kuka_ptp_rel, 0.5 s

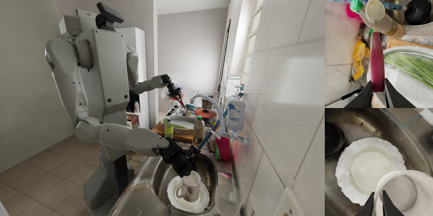R joints -25 -3 18 70 44 -36 70, 668 -3 108, 19 48 -86, 92 -40 -2, 10. L joints -38 29 29 -140 -33 29 59, 366 390 305, 70 -5 -71, -64 -48 -60, 15. Torso joints -57. Base. Head 24 58. Camera 883 -434 601, -61 72 -34, 76 65 0

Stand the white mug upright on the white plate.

R: PTP_REL {A1 3.02, A2 0.90, A3 3.60, A4 3.47, A5 0.85, A6 0.93, A7 1.10}
R: GRIP(0.0)
L: GRIP(0.0)
